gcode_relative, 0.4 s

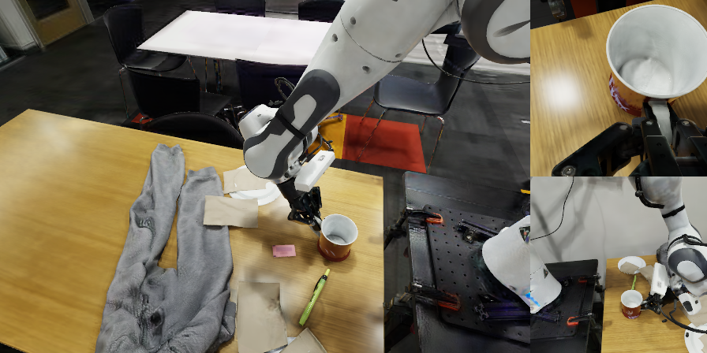R 422 -51 65, -60 22 -77, 34 94 1, 13. Camera 453 402 696, 17 -67 -72, -97 -25 1

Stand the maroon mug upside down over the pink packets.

G91 G1 X0.5 Y-0.6 Z34.8 A-2.9 B-7.5 C-10.0 S0.0
